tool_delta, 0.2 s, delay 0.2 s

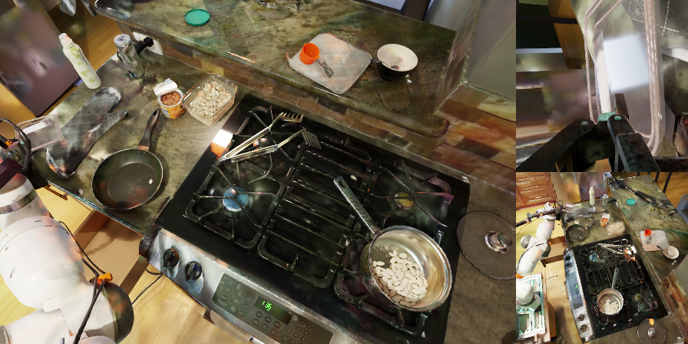R -692 747 473, -16 48 86, 18 87 -45, 29. Camera 987, 2 88 47, 100 -3 0

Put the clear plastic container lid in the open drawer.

R506506505499501500499
